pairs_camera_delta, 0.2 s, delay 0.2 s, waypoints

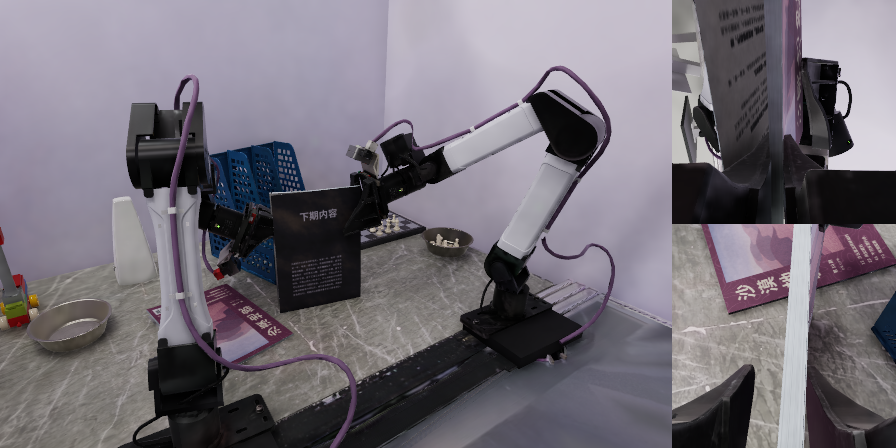R 17 2 858, -88 40 -26, -41 -33 85, 30. L -98 5 836, 90 34 28, -14 -38 91, 5. Camera 506, 0 -93 -38

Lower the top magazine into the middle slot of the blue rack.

R: position x=-5 y=-3 z=+5 rotation rx=+0.0 ry=+2.5 rz=+1.3 grip=-4 | L: position x=+0 y=+0 z=+0 rotation rx=-0.1 ry=-0.1 rz=+0.0 grip=-5
